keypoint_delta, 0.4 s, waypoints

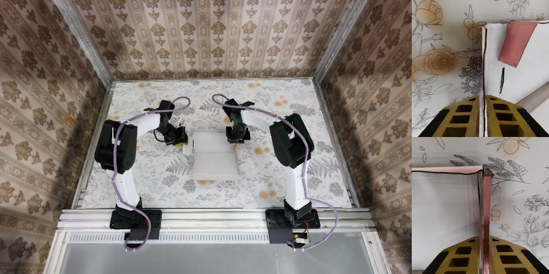R 108 920 504, -5 100 0, 100 5 0, 5. L -124 908 501, 49 87 -1, 87 -49 -1, 2. Camera 946, -3 86 50, 100 3 0

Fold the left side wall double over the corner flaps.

R495504501514501499504499499 L536480501453525503458514503
